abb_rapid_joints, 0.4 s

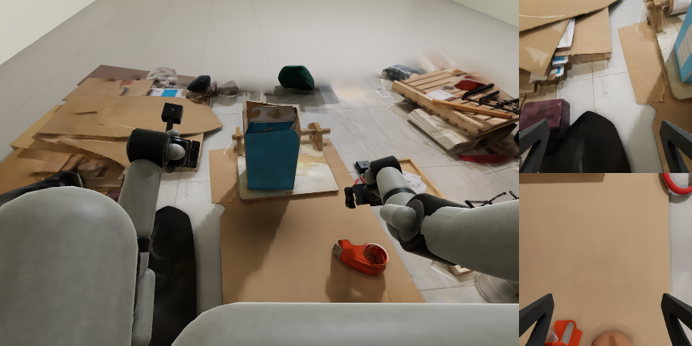R joints -25 -6 24 -46 -37 46 -28, 593 -273 136, 32 2 -95, 11 -99 1, 89. L joints 1 20 5 -126 8 72 -1, 585 290 367, 73 13 -67, 0 -98 -20, 89. Torso joints 99. Base. Camera 65 60 820, 70 1 -72, 1 -100 0
T_ROB_R: MoveAbsJ [-24.5,-6.1,23.7,-45.9,-37.2,46.3,-28.2], vmax, fine, tool0;
T_ROB_R: g_MoveTo 89.3;
T_ROB_L: MoveAbsJ [1.1,19.8,5.5,-125.6,8.4,72.2,-0.7], vmax, fine, tool0;
T_ROB_L: g_MoveTo 89.0;
Set_torso [98.7];
Set_base [0.0,0.0,0.0];

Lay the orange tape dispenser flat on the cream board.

T_ROB_R: MoveAbsJ [-3.1,-5.9,15.8,-78.1,-39.1,50.6,-37.2], vmax, fine, tool0;
T_ROB_R: g_MoveTo 89.2;
T_ROB_L: MoveAbsJ [1.1,19.9,5.6,-126.0,8.5,72.8,-0.8], vmax, fine, tool0;
Set_torso [100.2];
Set_base [0.0,-0.1,0.0];
